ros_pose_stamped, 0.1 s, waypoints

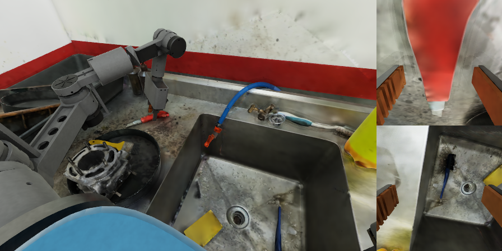R 311 -178 433, 0 0 -100, -43 90 0, 68. L 447 506 316, -27 15 -95, -47 -88 0, 52. Base. Head 36 46. Camera 94 36 788, 56 45 -70, 58 -81 -6
right_pose: {position: {x: 0.3110, y: -0.1781, z: 0.4330}, orientation: {x: -0.223, y: 0.975, z: -0.002, w: 0.000}}
right_gripper: {position: 0.0678}
left_pose: {position: {x: 0.4473, y: 0.5063, z: 0.3159}, orientation: {x: -0.959, y: 0.238, z: 0.152, w: 0.038}}
left_gripper: {position: 0.0515}
base: {forward: 0.0000, left: 0.0000, turn_left: 0.000}
head: {pan: 0.620, tilt: 0.800}

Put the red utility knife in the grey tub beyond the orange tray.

right_pose: {position: {x: 0.3109, y: -0.1782, z: 0.4326}, orientation: {x: -0.222, y: 0.975, z: 0.001, w: -0.002}}
right_gripper: {position: 0.0680}
left_pose: {position: {x: 0.4447, y: 0.5068, z: 0.3091}, orientation: {x: -0.959, y: 0.234, z: 0.157, w: 0.040}}
left_gripper: {position: 0.0518}
head: {pan: 0.618, tilt: 0.800}
